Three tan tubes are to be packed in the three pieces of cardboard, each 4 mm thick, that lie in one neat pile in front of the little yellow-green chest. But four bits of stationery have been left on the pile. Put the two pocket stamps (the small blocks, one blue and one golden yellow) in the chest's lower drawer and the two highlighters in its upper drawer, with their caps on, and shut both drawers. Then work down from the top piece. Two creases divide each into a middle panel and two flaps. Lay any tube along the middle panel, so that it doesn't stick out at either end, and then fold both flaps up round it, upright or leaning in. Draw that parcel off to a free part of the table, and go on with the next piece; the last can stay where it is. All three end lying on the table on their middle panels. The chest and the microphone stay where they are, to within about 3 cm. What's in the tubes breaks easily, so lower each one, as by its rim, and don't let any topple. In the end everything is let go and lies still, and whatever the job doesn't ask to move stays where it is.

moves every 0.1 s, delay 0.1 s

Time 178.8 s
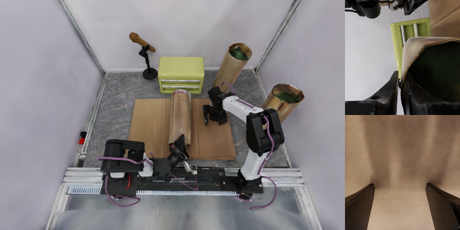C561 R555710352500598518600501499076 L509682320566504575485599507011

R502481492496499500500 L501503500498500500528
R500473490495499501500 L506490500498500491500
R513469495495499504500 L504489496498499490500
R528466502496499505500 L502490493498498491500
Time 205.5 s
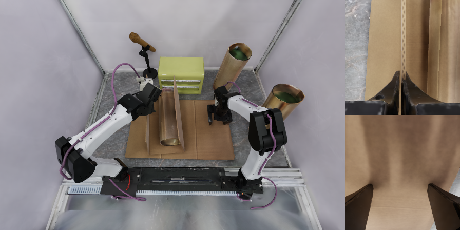C561 R562711354499599517600501499080 L459665354486570570599512509003

R503507496 L456520494490509510499
R502507496 L460521494489509509499
R502508496 L457521493489509510499
R503508496 L457521493489509510499
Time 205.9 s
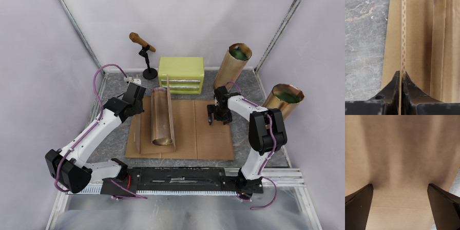C561 R562711354499599517600501499080 L447665354484570570599513510003

R503508496 L461522493489510509499
R502508496 L459522493489510509499
R503507496 L458522493489510509498
R502508496 L462523494489510508498
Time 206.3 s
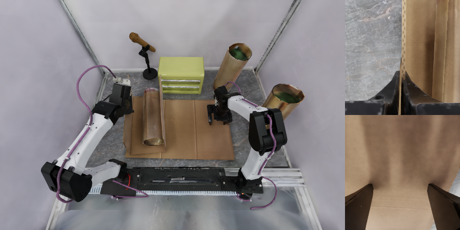C561 R562711354499598517600501499080 L434665354482570569598515510003

R503507496 L461523494489510508498
R503508496 L460523495489511508498
R503508496 L463522495490511508498
R502508496 L461522495490511508498
